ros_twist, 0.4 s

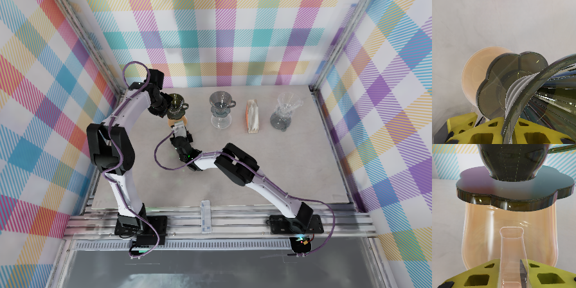R 451 192 51, 95 28 -12, 28 -96 0, 13. L 484 232 153, 44 -4 -90, 73 -56 38, 4. Camera -108 0 854, 50 1 -87, -1 -100 -1

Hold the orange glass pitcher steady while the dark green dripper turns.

right_twist: {linear: {x: 0.000, y: 0.000, z: 0.000}, angular: {x: 0.00, y: 0.00, z: 0.00}}
right_gripper: {position: 0.000}
left_twist: {linear: {x: 0.001, y: 0.000, z: 0.024}, angular: {x: 0.01, y: 0.00, z: 0.01}}
left_gripper: {position: 0.000}
